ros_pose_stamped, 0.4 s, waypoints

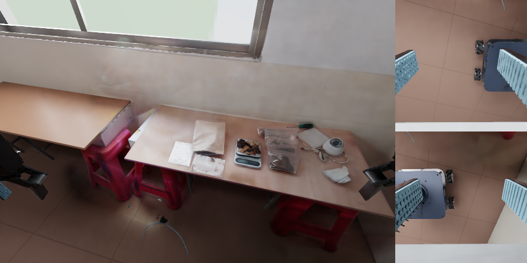R 329 -424 368, 0 3 -100, -2 -100 -3, 84. L 363 445 315, -3 1 -100, 1 -100 -1, 84. Base. Camera 107 4 764, 75 -1 -66, -1 -100 0
right_pose: {position: {x: 0.3285, y: -0.4241, z: 0.3680}, orientation: {x: -1.000, y: 0.008, z: 0.002, w: 0.013}}
right_gripper: {position: 0.0844}
left_pose: {position: {x: 0.3635, y: 0.4450, z: 0.3148}, orientation: {x: -1.000, y: -0.004, z: 0.014, w: 0.006}}
left_gripper: {position: 0.0844}
base: {forward: 0.0000, left: 0.0000, turn_left: 0.000}

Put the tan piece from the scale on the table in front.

right_pose: {position: {x: 0.3283, y: -0.4241, z: 0.3679}, orientation: {x: -1.000, y: 0.007, z: 0.003, w: 0.013}}
left_pose: {position: {x: 0.3635, y: 0.4449, z: 0.3149}, orientation: {x: -1.000, y: -0.004, z: 0.014, w: 0.006}}
base: {forward: 0.0204, left: 0.0013, turn_left: 0.036}
